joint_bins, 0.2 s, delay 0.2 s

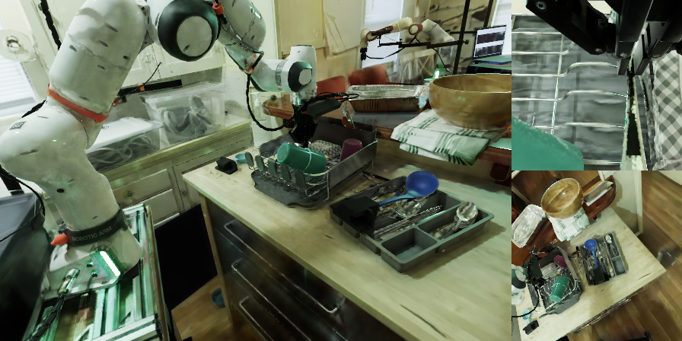R joints -12 43 32 -91 -25 127 -80, 670 176 102, -1 2 -100, 95 30 0, 8. Camera 183 -641 496, 30 85 -44, 92 -38 -11

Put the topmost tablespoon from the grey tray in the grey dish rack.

127 128 129 128 126 128 129 0
